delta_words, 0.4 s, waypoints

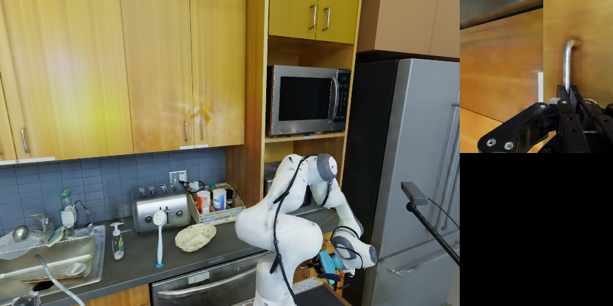R 409 848 1112, -53 60 60, -23 -78 58, 8. Camera 899, 0 23 97, 100 0 0

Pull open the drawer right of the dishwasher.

R right 40 down 4 near 89 tipnear 7 tipright 5 close 8
